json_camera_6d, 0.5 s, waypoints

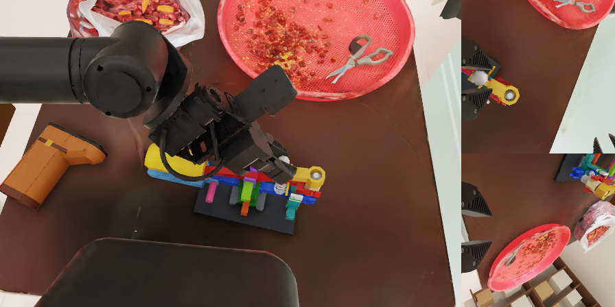R 470 77 678, -49 -50 72, 39 -86 -33, 35. L 92 17 667, 53 23 81, 35 81 -46, 27. Camera 819, 0 -45 -89
{"right": {"position": [0.470, 0.077, 0.678], "rotation": [-0.782, -0.119, -0.612, 0.389, -0.860, -0.329], "gripper": 0.035}, "left": {"position": [0.092, 0.017, 0.667], "rotation": [0.770, -0.535, -0.348, 0.354, 0.812, -0.464], "gripper": 0.027}}

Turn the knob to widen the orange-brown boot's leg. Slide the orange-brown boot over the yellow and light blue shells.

{"right": {"position": [0.429, 0.064, 0.672], "rotation": [-0.695, -0.046, -0.717, 0.336, -0.903, -0.268], "gripper": 0.050}, "left": {"position": [0.049, 0.012, 0.638], "rotation": [0.811, -0.479, -0.338, 0.309, 0.839, -0.448], "gripper": 0.108}}
